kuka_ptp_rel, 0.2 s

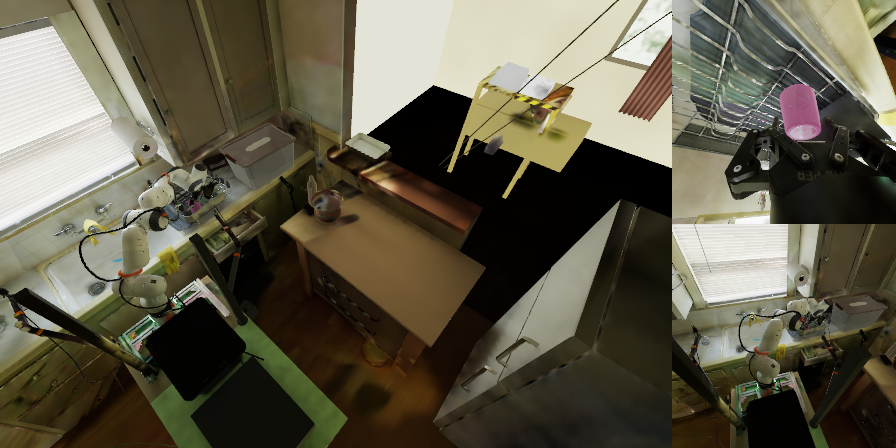R joints -51 37 -8 -78 33 108 -112, 473 -535 118, 32 29 -90, -66 75 0, 75. Camera -1226 -92 1649, 43 -48 -77, -74 -67 0

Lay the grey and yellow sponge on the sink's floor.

PTP_REL {A1 0.37, A2 -1.69, A3 -0.62, A4 -0.42, A5 -0.19, A6 -0.19, A7 1.59}
GRIP(74.0)
